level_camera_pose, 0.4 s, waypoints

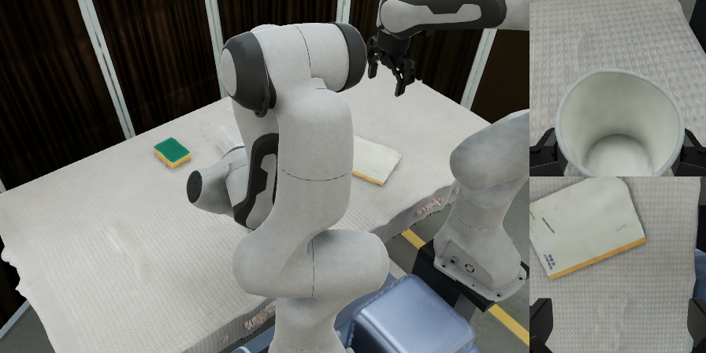R 295 767 1094, 0 100 -1, 57 -1 -82, 85. L 80 1029 902, 69 64 33, 43 0 -90, 58. Camera 1081, 0 70 71, 100 0 0
R574692523500600499557499418085 L520757475569564533543500410058

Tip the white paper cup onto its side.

L520756475569564532543500410058
